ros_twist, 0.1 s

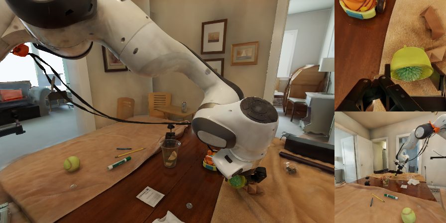R 682 -245 69, 44 26 -86, 49 -87 -1, 59. Camera 192 -445 445, 64 72 -27, 75 -66 -1

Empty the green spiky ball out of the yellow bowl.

twist: {linear: {x: 0.000, y: 0.003, z: -0.026}, angular: {x: 0.25, y: -0.44, z: 0.01}}
gripper: {position: 0.019}
